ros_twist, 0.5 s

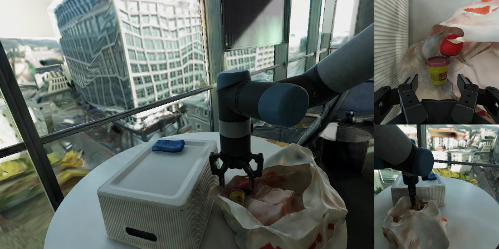R 498 97 135, 0 0 -100, -75 -66 0, 63. Camera 169 431 491, 80 -49 -34, -55 -83 -11

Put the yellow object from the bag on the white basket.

twist: {linear: {x: -0.002, y: 0.000, z: -0.091}, angular: {x: 0.00, y: 0.00, z: 0.01}}
gripper: {position: 0.063}
